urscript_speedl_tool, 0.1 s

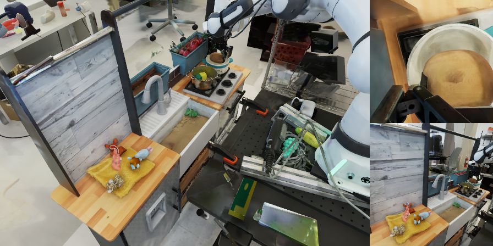R 170 714 1188, 0 99 14, 77 9 -64, 73. Camera 926, 0 71 71, 100 0 0

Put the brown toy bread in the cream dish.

speedl(in_tool([-0.004, 0.003, 0.039, 0.00, 0.00, 0.00]), a=5)
rq_move(164)
